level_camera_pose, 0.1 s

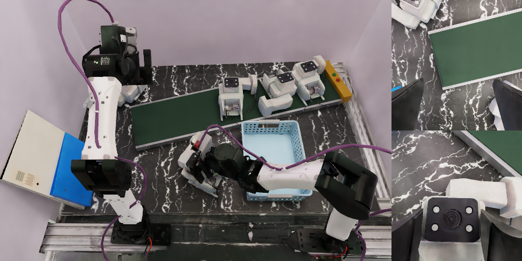R -51 863 406, -80 37 47, 51 -1 86, 65. L -227 655 600, 0 73 69, 100 0 0, 84. Camera 968, -4 85 52, 100 5 0
R487716351420537547551499586065 L443664400500573569600500500084

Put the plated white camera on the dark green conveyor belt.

R487706352421538548551499586023 L443664400500572569600500500085
